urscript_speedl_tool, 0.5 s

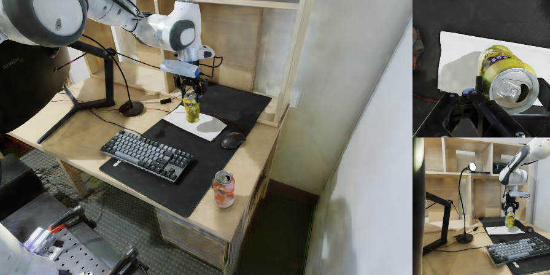R -66 470 814, -1 100 0, -88 -1 48, 66. Camera 629, -1 64 77, 100 1 0

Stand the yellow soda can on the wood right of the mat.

speedl(in_tool([0.013, -0.024, -0.001, 0.00, 0.00, -0.08]), a=5)
rq_move(66)
